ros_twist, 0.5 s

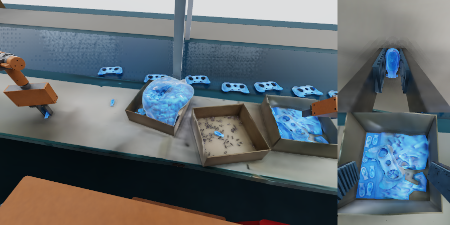R 550 -461 156, 54 1 -84, 7 -100 4, 88. L 455 696 13, -1 0 -100, 33 -94 -1, 16. Base. Head 11 49. Camera 59 14 605, 65 13 -75, 20 -98 0

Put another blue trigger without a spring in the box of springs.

right_twist: {linear: {x: 0.000, y: 0.000, z: 0.000}, angular: {x: 0.00, y: 0.00, z: 0.00}}
right_gripper: {position: 0.088}
left_twist: {linear: {x: 0.000, y: -0.002, z: 0.025}, angular: {x: -0.01, y: 0.01, z: 0.00}}
left_gripper: {position: 0.010}
cmd_vel: {linear: {x: 0.000, y: 0.000}, angular: {z: 0.000}}
head: {pan: 0.00, tilt: 0.00}
